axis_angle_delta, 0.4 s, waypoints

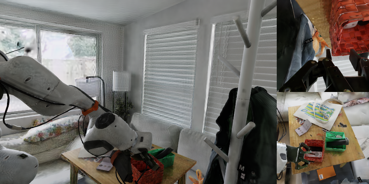R 515 -200 102, 71 0 -70, 16 97 16, 38. Camera -9 -703 519, 63 76 -14, 77 -63 4

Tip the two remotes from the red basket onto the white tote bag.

position: 0.9 -0.8 -2.9; rotation: -0.92 0.20 -0.34 1.2; gripper: 3.8
